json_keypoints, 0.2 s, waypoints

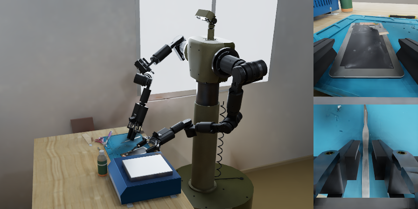R 494 -1 22, 40 14 -90, 33 -95 0, 15. L 474 153 15, 93 28 -23, 29 -96 0, 74. Camera 943 1679 859, -32 -88 -34, -94 34 0
{"right": {"points": [446.0, -18.0, 130.2, 488.6, 15.8, 21.8, 500.1, -17.8, 21.7]}, "left": {"points": [362.8, 118.5, 42.1, 488.2, 107.7, 14.6, 460.7, 197.7, 14.6]}}

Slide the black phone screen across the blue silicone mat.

{"right": {"points": [445.8, -17.9, 129.4, 489.8, 11.4, 20.9, 498.3, -13.2, 20.8]}, "left": {"points": [362.8, 118.4, 41.9, 486.8, 112.3, 14.7, 462.3, 192.8, 14.6]}}
